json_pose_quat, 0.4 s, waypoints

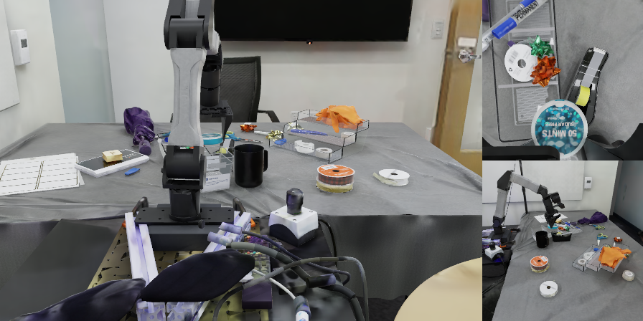R 385 -28 119, 29 6 -95, 22 -98 0, 67. Camera -841 -113 465, 95 0 -32, 0 -100 0
{"arm": {"position": [0.385, -0.028, 0.119], "rotation": [0.014, -0.983, -0.107, -0.151], "gripper": 0.067}}

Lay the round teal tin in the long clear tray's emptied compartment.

{"arm": {"position": [0.371, 0.027, 0.110], "rotation": [0.033, -0.967, -0.186, -0.171], "gripper": 0.048}}
